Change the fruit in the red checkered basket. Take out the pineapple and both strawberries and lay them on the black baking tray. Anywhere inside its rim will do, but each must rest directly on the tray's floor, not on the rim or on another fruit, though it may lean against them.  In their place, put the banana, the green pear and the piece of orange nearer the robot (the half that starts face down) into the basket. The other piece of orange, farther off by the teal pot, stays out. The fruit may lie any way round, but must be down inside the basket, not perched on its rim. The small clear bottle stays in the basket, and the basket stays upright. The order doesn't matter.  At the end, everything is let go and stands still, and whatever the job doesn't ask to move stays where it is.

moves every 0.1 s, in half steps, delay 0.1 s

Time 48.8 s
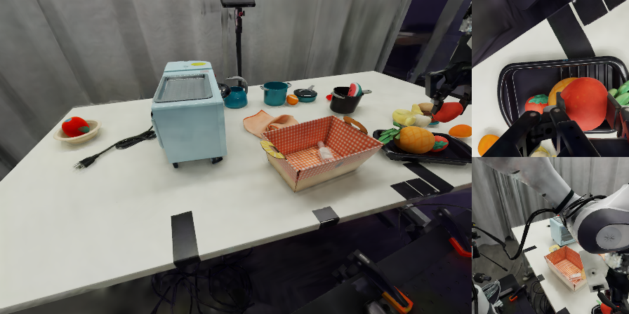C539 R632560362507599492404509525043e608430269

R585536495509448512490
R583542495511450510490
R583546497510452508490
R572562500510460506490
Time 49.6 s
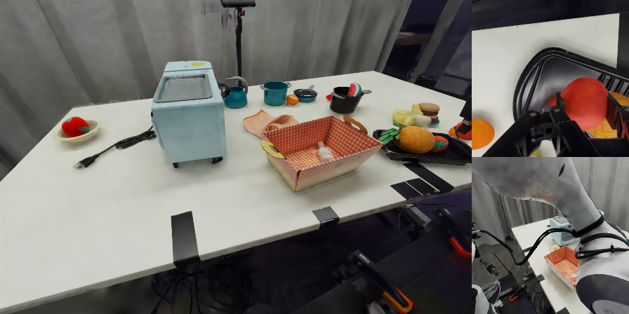C539 R653574360497600499401497484043e611434280

R510562508503496495490
R508550508
R508542508
R508534506
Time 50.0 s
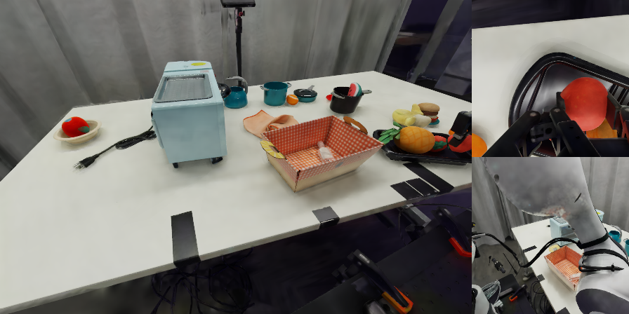C539 R653583360498600499402498482043e611437289

R508528506
R508524506
R508522506
R508522506
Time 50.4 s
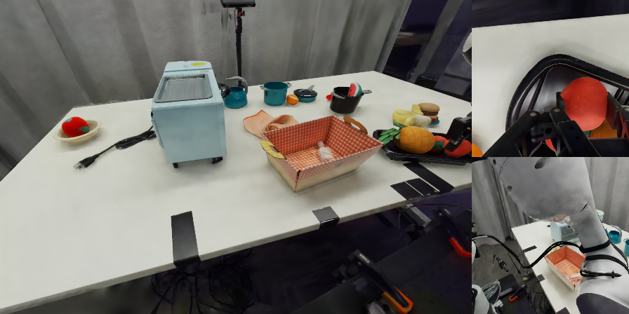C539 R653587360498600499402498482043e611439292

R507524504
R507520504
R507514504504498499519
R505508505504498499519
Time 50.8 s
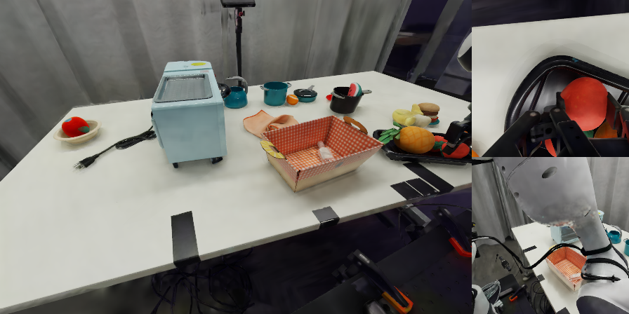C539 R653590360498600499402498482043e611440294

R505504503504500499519
R505504503504500499513
R505504503
R504504501
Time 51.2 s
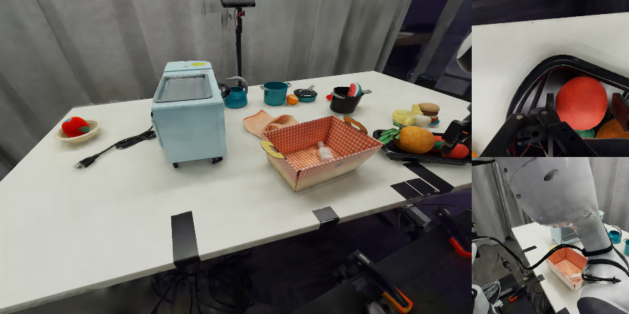C539 R654590361498600499402498482062e612440295

hold
hold
hold
R497500497
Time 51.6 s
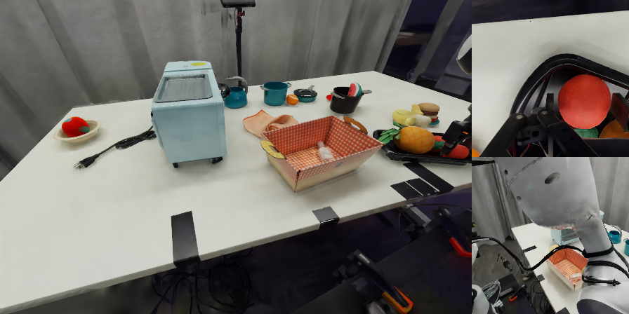C539 R655591361498600500402499482062e612440295

R497498497
R497498497
hold
hold
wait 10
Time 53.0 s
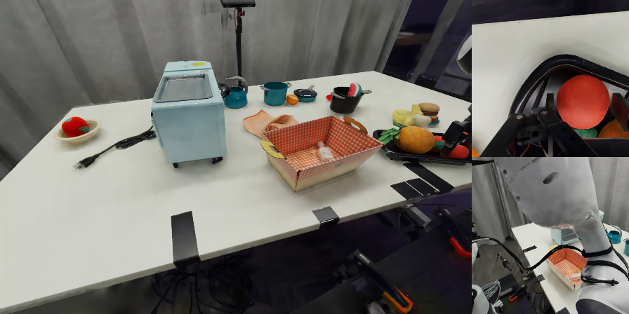C539 R654591361498600501402499482062e612440295

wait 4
R502482500
R502464500
R507434503500504498500
R509410502498506500500
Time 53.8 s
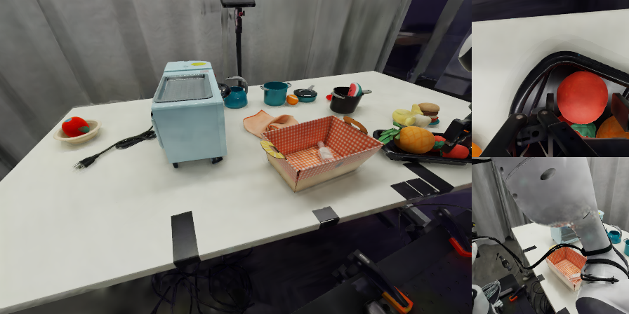C539 R654588362499600502402499481062e612439293

R521406512496518501500
R536410522496526501500
R554434539496538501526
R569458552494544499526
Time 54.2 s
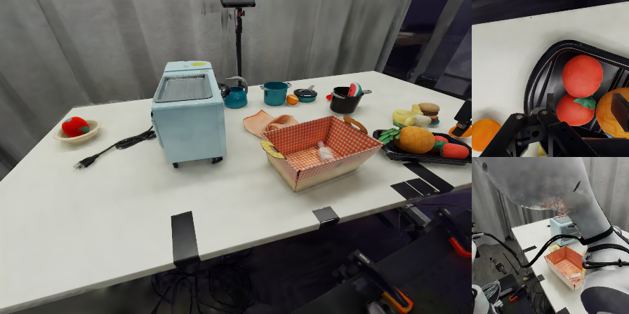C539 R657576364498600503401499490063e612436286

R577484558493548497524
R583502565491550498515
R586522568492552500505
R589534572492552500500
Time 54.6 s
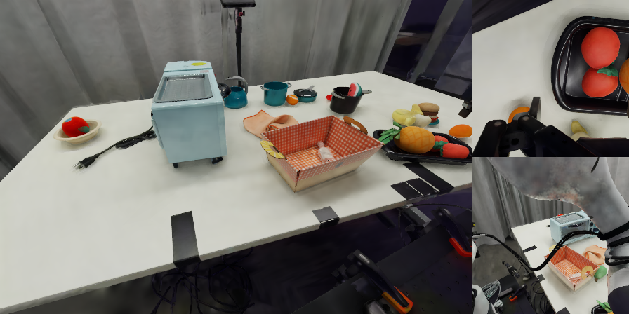C539 R666570371499600504401499513088e613437288

R591544573492552500500
R584548571492550500500
R566542556492538500500
R557540550492532502500
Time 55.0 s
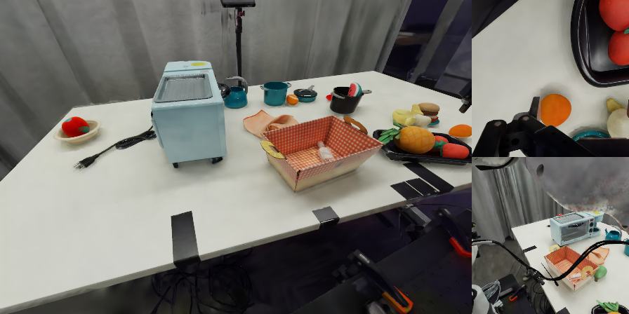C539 R677573380501600503407499536088e615443299

R547536544492530502500
R544532539494528501500
R541530536494524501500
R533528529494520501500
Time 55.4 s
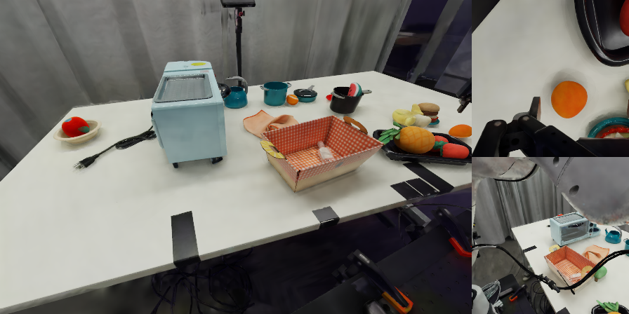C539 R683576385501600502413500549088e617449306

R528526524495516503500
R526524523495514503500
R523524521495514503500
R523524519497514503500
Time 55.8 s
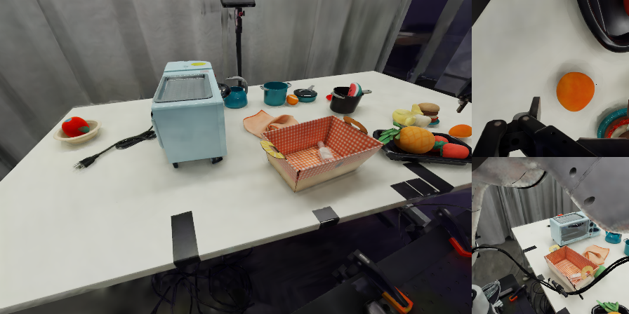C539 R686578388502600502416500555088e618452309

R523524519497514503500
R518524516497512503500
R515520513495508503500
R511518510495506503500
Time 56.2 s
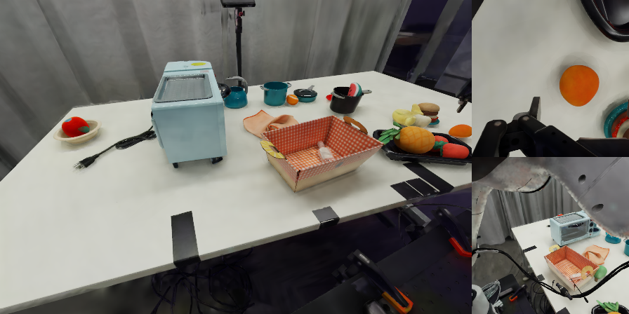C539 R688579389502600502419500559088e619454311

R508516508495504503500
R508516508497504503500
R508516506497504503500
R506514507
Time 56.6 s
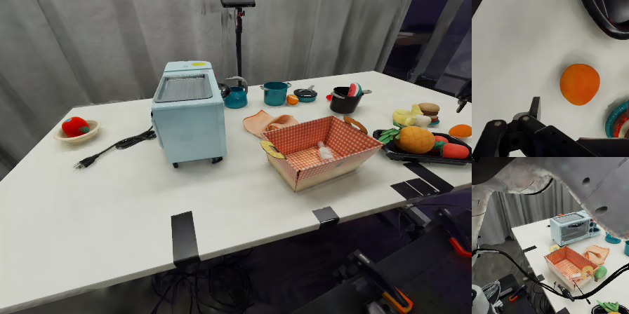C539 R688580390501600501420500559088e619455312

R503512505
R501506506
R499502504
R497498503
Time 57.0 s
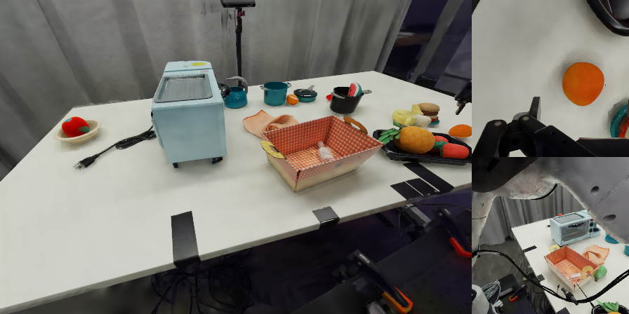C539 R690582390501600500420501560088e620457314

R496496501
R498496499
R497496497
R497496497
R497496497
R497496497
R497496497
R497496497
R497496497
R497498497
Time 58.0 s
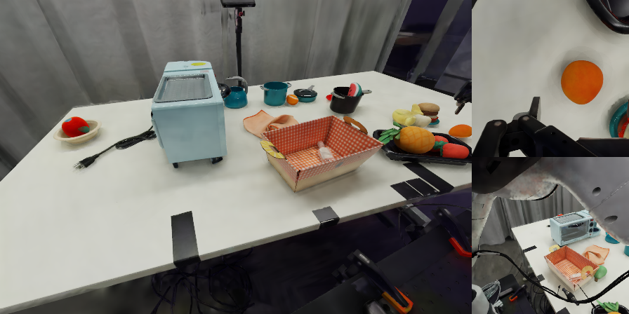C539 R690581391501600500420500560088e620457314

R497500497
R497500495
R497502495
R497500497
hold
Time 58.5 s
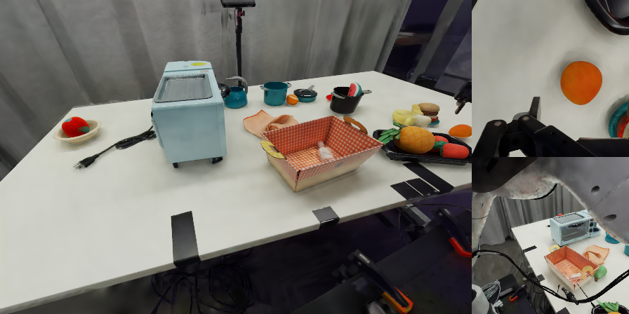C539 R689581391500600500420500561088e620457313

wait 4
R496514499
R489526498
R490546500
R497560503
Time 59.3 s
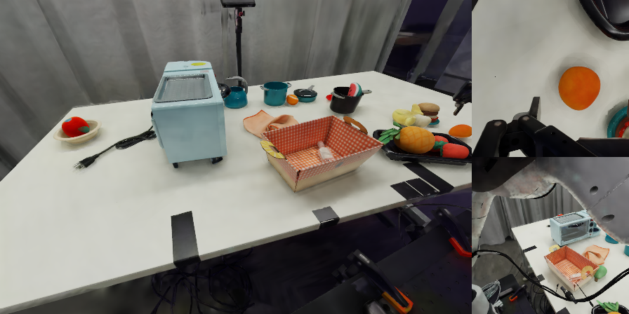C539 R687582390499600500420500560088e620457313

R504566507
R510566508
R514560509
R517552510
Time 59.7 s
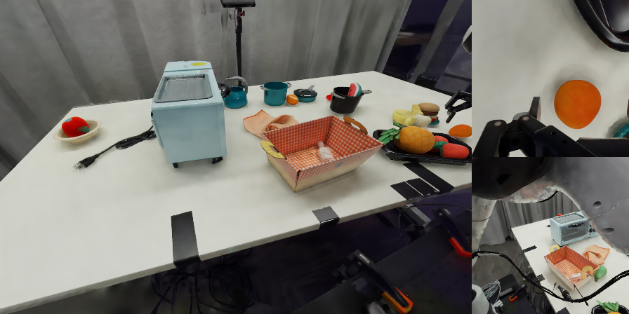C539 R685590389499600499420500560088e620459315

R517538512
R517526512
R516518515501498498460
R516514515501498498460
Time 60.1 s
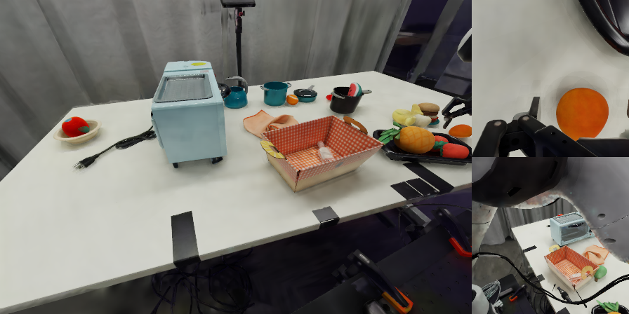C539 R685594388499600499421500561087e621461317

R516512517501498498460
R516512517501498498460
R514512515501498498460
R511512510501500498460
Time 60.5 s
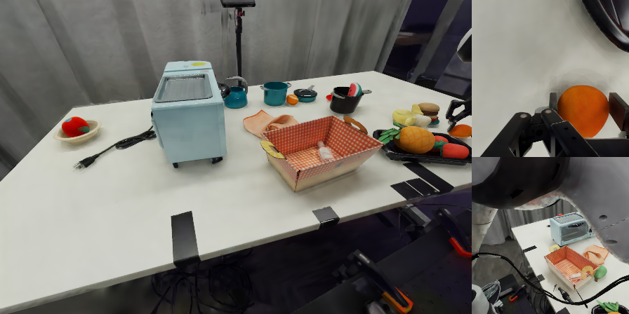C539 R686594389500600499420500560051e621461317

R508508506501500498460
R507504504501500498460
R507502503501500498460
R505502503501500498460
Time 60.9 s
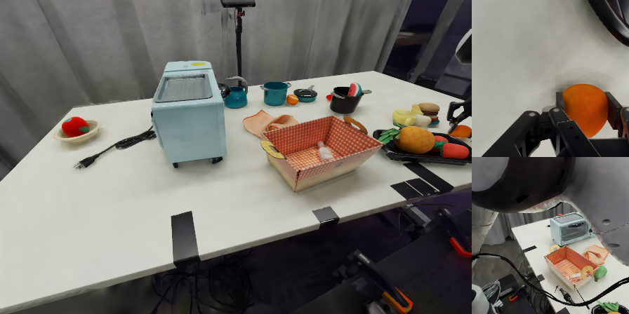C539 R687595390500600499420500560044e621462318

R504504501
R504502501
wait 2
R502490500
R502476500
R500450498
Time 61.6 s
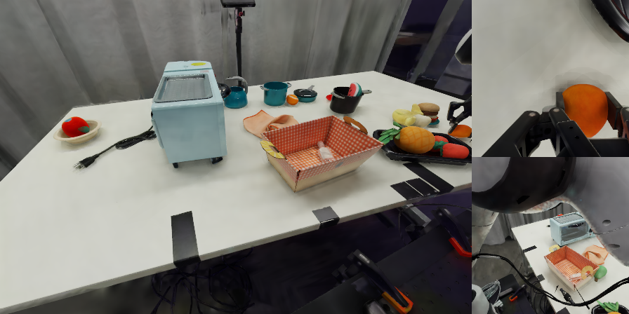C539 R687595391501600500420500560044e621462318

R499424496
R494410491
R486402485
R479422480493500504490
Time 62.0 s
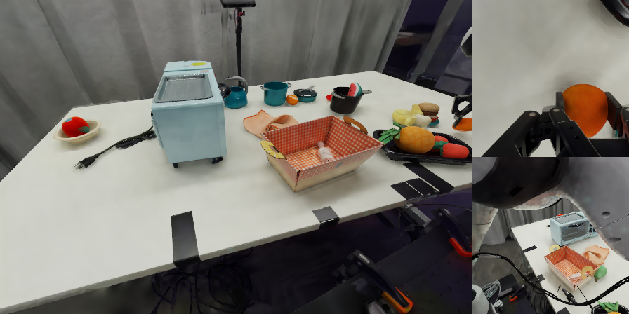C539 R690589393502600503420500560044e621461317

R478446476493500504490
R478466474493502504490
R479478472490502502490
R479482472490502502490
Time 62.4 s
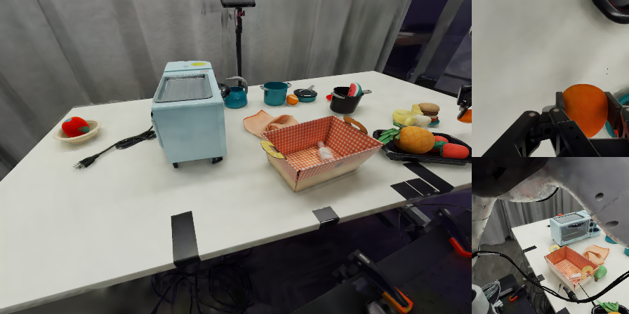C539 R690583394502600504420499560044e620458314

R479482472490502502490
R482480477494502501490
R486484483
R491488486
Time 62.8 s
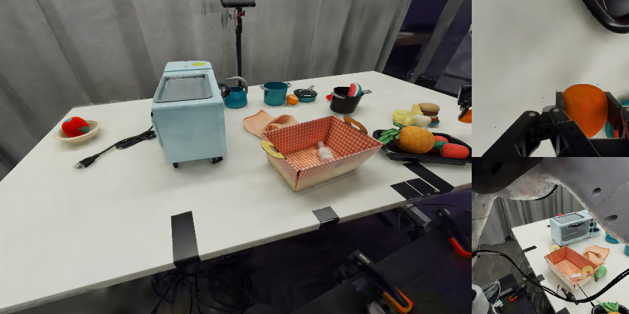C539 R688581392501600500420501560044e619457314

R496496491
R499500496
hold
R503504503
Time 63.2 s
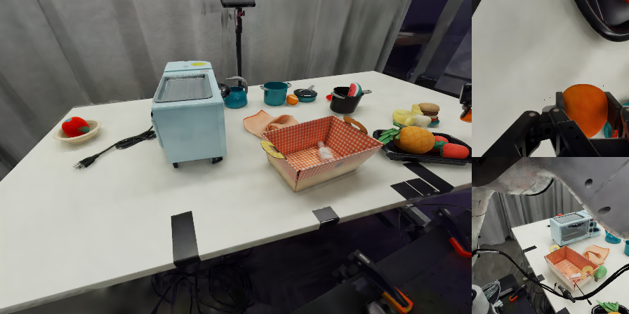C539 R687580390501600500420501560044e619455312

R503504505
R503502505
R503502505
R503502505
R503502505
R503502505
R503502505
R503502505
R503502505
R503502505
R503502505
R503504503
R503504503
R502504501
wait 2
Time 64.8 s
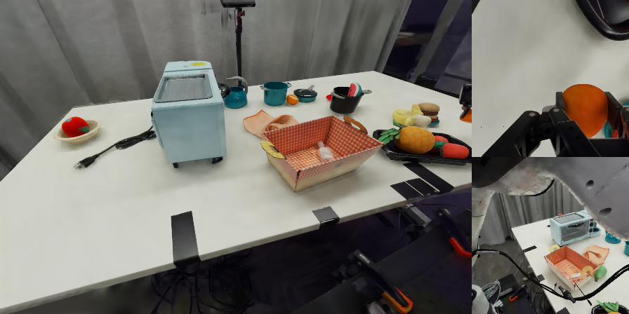C539 R687580390501600500420501560044e619455312

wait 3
R483494496
R468488493500498502490
R442480487500496502490
R419472478500494502490
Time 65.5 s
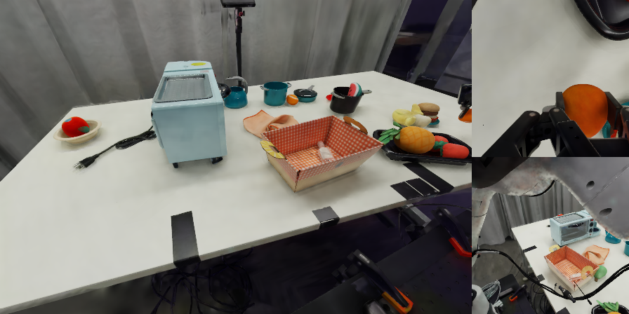C539 R686580391501600500420501559044e618455312

R403464469
R395458463501496504490
R394458457501496504490
R396458452501494504490
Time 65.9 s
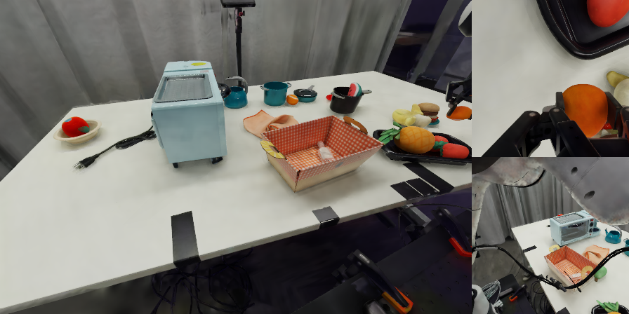C539 R674577391501600499418501557044e614451309

R398462450
R400464449502496501490
R398466450502496501490
R398468450503496503490
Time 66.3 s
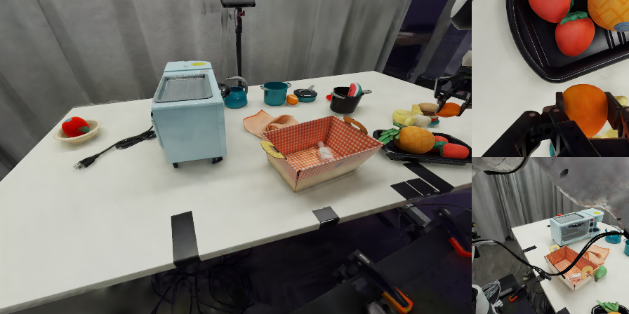C539 R660573388500600500416501554044e609444301

R398468450501494504490
R400470449501494504490
R400470451503496503490
R399472454503496503490
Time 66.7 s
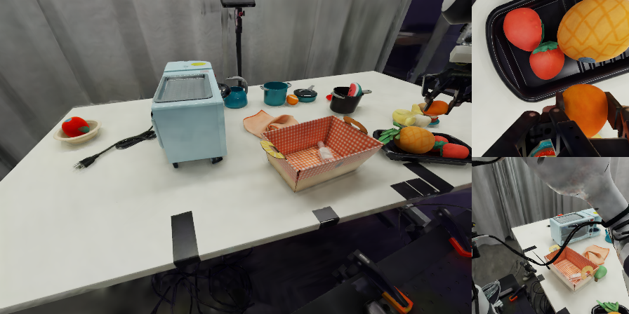C539 R647570385500600500414500551044e606439294

R398472452503496503490
R396472452503494503490
R399474454503494503490
R399474454501494504490
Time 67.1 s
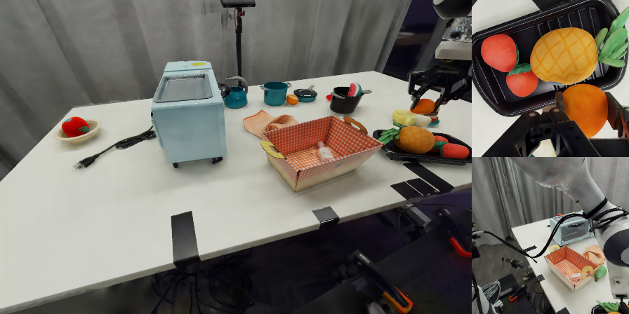C539 R633566382500600500412500548044e605436287

R401474453501496504490
R401474453501496504490
R403476453501496504490
R402476451501494504490
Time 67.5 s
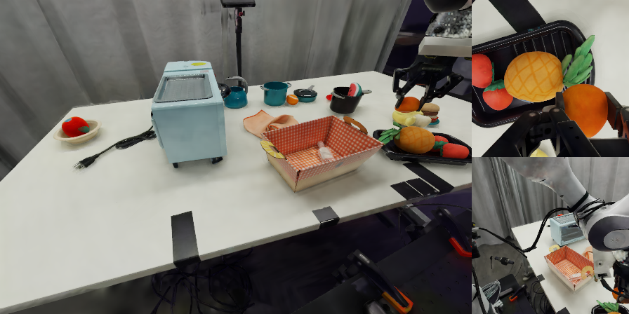C539 R618563379499600501411499545044e604433280

R404476450500494502490
R406476450
R406476450499496502490
R406476450499494502490
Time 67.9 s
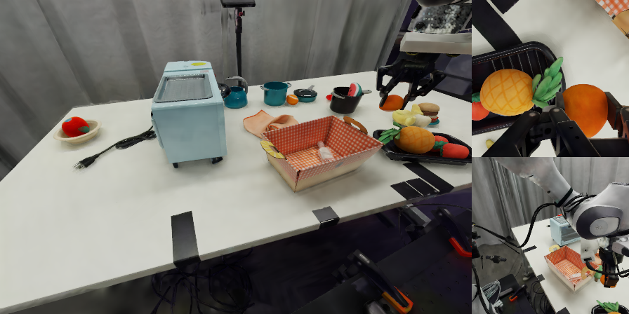C539 R604560376499600502409498542044e603431274

R408476449499494502490
R410476449497494503490
R412476447497494503490
R414476448497494503490
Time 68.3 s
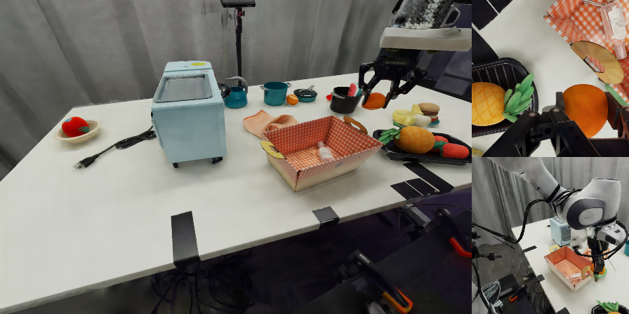C539 R589557373498600503408497538044e602430270

R414478448496496501490
R414480448496496501490
R414482448496496501490
R416486448496494501490
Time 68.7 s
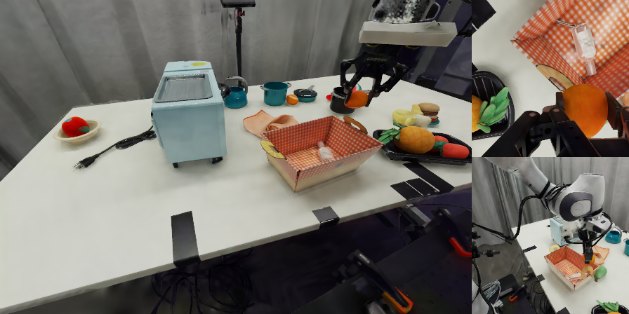C539 R575555370497600504407496535044e601430267

R416490450496494501490
R416494450494494501490
R417502452494496501490
R415506454494496501490
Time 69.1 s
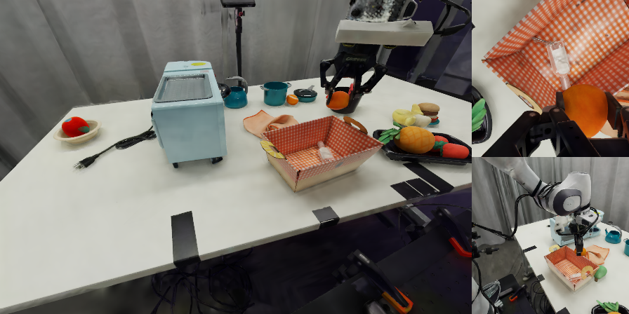C539 R561553366496600504405495531044e600430266

R414516458494496501490
R413526463495496503490
R417544470
R422558475497498503490
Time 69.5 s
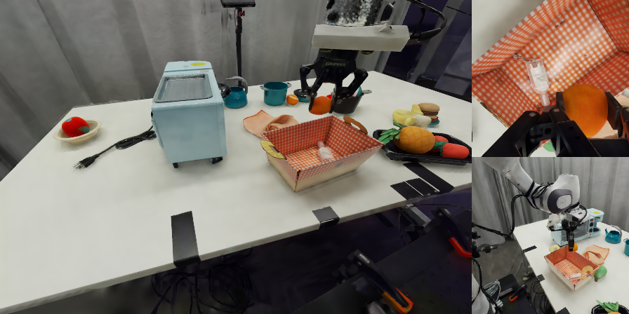C539 R549555361496600504404496528044e597430267

R438576481
R451588485
R471596490
R484600493
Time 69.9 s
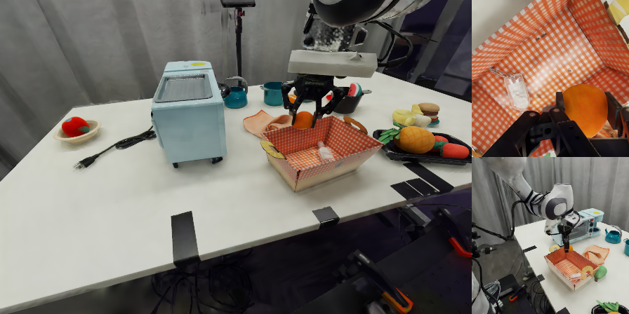C539 R540565359496600504403495525044e592432273

R492600494
R496592491
R496574491
R498560490
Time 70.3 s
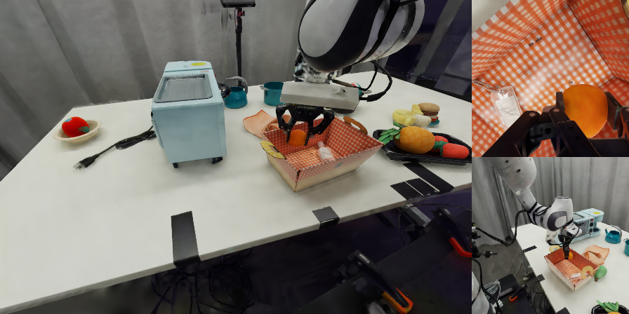C539 R539578359496600504404496526044e586436282

R498548490
R498540492
R498534492
R498528492
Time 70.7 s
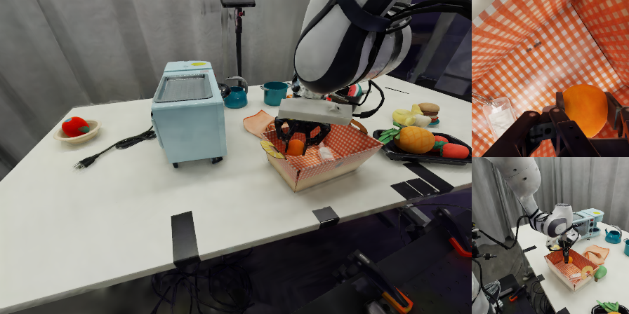C539 R539586359496600503404496527044e583438286

R498524492
R499524494
R499524494
R499524494
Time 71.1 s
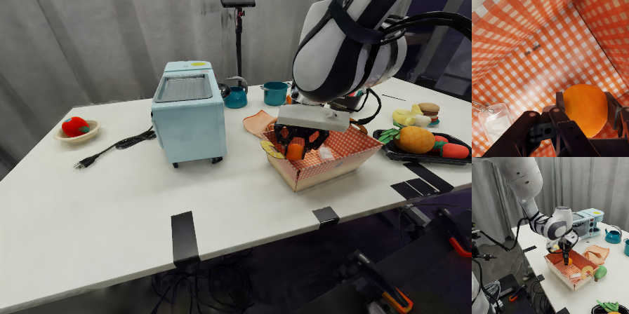C539 R539589359496600503404496527044e581440289

R499520494
R501514494497498503521
R501508496497498503521
R501504496497498503521
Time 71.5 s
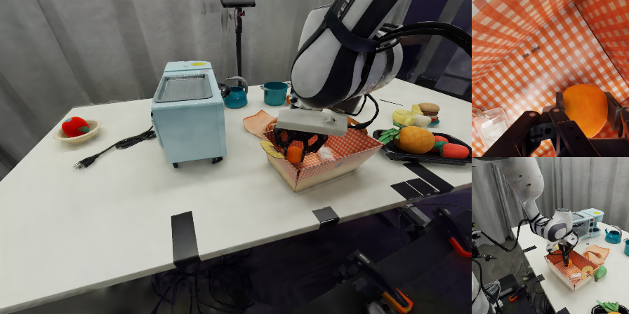C539 R538591359496600503404495527047e580441290

R501504496499500502514
R503504493499500502505
R503504495
R503504495
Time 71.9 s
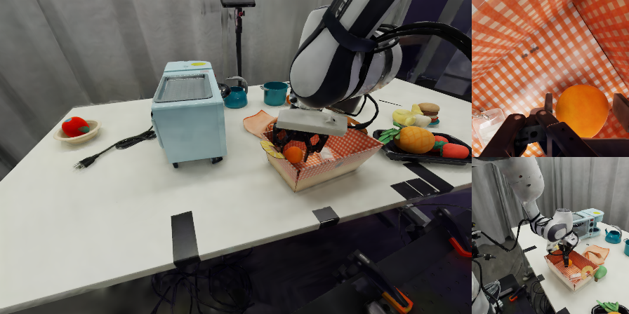C539 R538591359495600503404495527064e580441290

R503502495
R503500495
R501500496
R501500496
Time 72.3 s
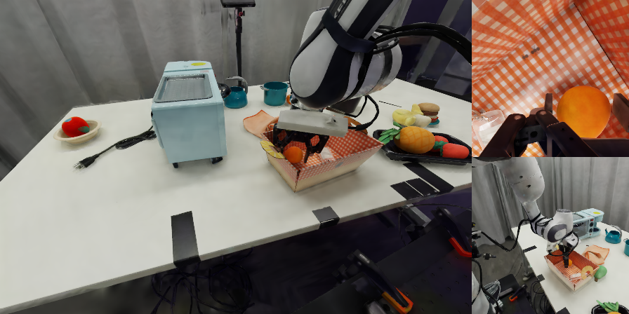C539 R538592358495600502404495527064e580441291

R501498498
hold
hold
hold
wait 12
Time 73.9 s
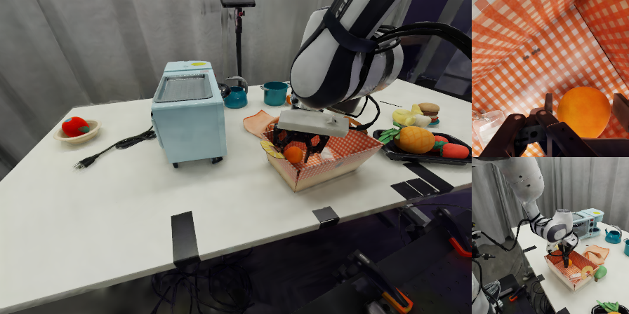C539 R538591358495600503404494526064e581440290

hold
R502484500
R502466500
R505432497
R509404494
R516390500495496497500
R522384505495494495500
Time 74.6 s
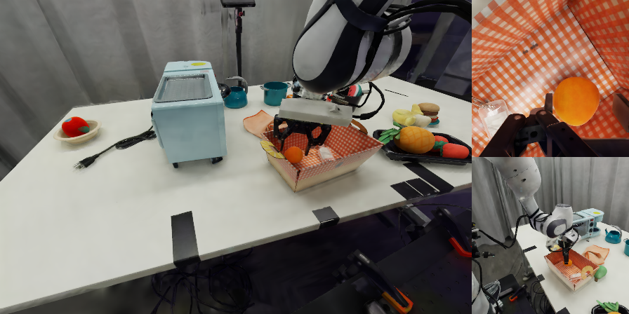C539 R538583359494600503404493527064e584438285

R533406527492484492524
R540430550489476490524
R546462574487468489522
R547486590485464487512
